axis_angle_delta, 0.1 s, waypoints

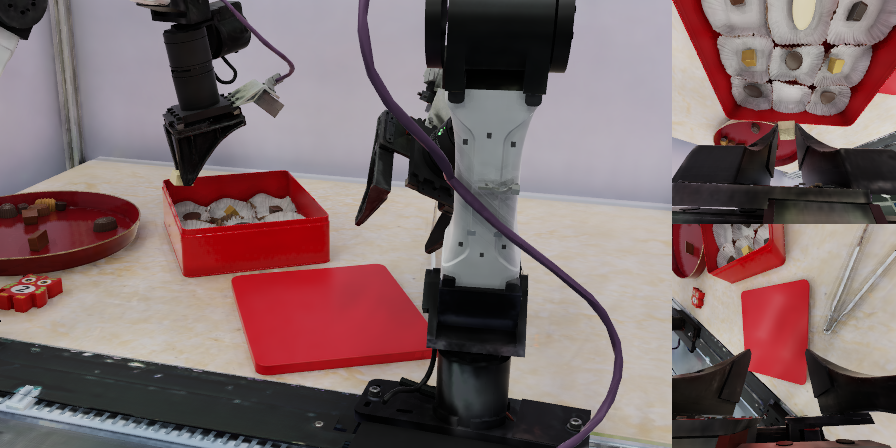R 235 -182 113, 40 62 -68, 45 -78 -44, 86. L 391 155 105, 11 -13 -99, -79 -61 -1, 27. Camera -683 -397 435, 90 28 -32, 30 -95 0

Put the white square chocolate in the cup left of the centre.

right position: 0.1 0.0 0.1; rotation: -0.87 -0.21 0.45 0.1; gripper: 8.6
left position: 0.3 -1.1 -1.2; rotation: -0.97 0.15 -0.20 1.0; gripper: 1.3
